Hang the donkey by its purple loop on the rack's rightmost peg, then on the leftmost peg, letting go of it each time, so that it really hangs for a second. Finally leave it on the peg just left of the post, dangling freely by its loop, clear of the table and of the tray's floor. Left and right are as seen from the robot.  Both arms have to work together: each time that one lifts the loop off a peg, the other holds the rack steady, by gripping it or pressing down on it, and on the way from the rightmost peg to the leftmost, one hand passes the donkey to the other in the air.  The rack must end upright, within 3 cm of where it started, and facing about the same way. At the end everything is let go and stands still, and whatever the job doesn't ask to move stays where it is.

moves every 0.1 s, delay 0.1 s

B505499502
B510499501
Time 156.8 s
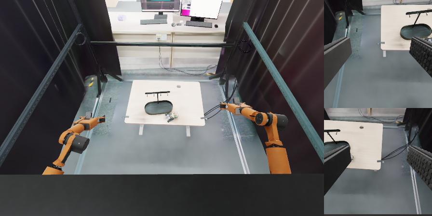C555 R597688390500567575600498502072e602646253 L401699377500567574600503498073e394648238 E500556

B515499500
B518498500
B519498501
B519497501
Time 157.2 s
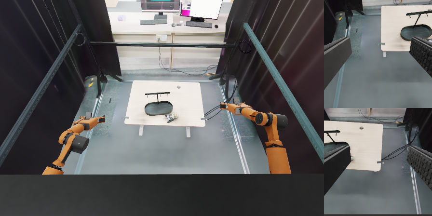C555 R597688393499567575600498503072e604646255 L401700378499567574600503499073e396649238 E500556

B519497500
B519497500
B520497500
B520498500
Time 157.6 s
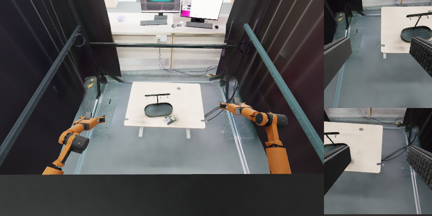C555 R596688390501567575600498501072e600646252 L400700378501567574600503497073e391648239 E500556

B520498500
B519498500
B519497500
B519497500
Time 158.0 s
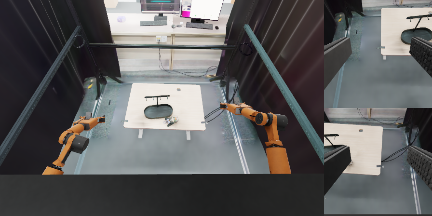C554 R596687394499567575600498503072e603645256 L400699378499567574600503499073e395648239 E500556

B519497500
B519497500
B519497500
B519497500
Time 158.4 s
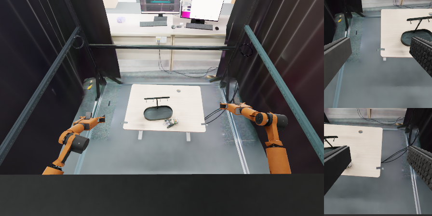C555 R596689393499567575600498502072e602647255 L400701379499567574600503498073e394649239 E500556

B520498500
B520498500
B520498500
B520497500
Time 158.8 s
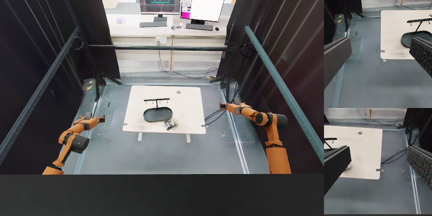C555 R599690392500567575600498502072e604648254 L403701379500567574600503498073e396650240 E500556

B519497500
B519497500
B519497500
B519497500
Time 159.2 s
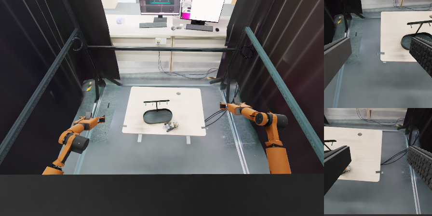C554 R599687392499567575600498502072e605644254 L403698378500567574600503498073e396647239 E500556

B519497500
B519498500
B519498500
B520498500
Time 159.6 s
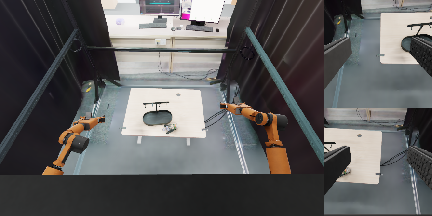C555 R597685394499567575600498503072e604643256 L401697379499567574600503499073e396645239 E500556

B520497500
B520497500
B519497500
B519497500
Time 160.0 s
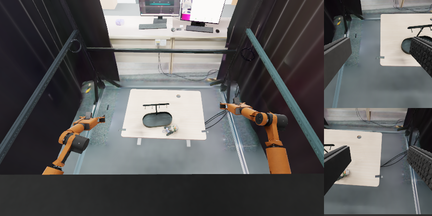C555 R597687393499567575600498503072e605645255 L401698377499567574600503499073e397647237 E500556

B519498500
B519498500
B519498500
B520497500
